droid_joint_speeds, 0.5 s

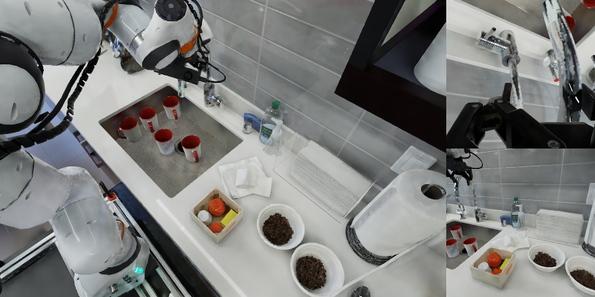R joints -7 -12 33 -135 38 151 -32, 519 286 498, 36 39 -85, -52 84 17, 74. Camera 76 -370 1047, 41 45 -79, 74 -68 0

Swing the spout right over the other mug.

[0.02, 0.00, -0.02, 0.00, -0.01, 0.00, 0.01, 0.16]
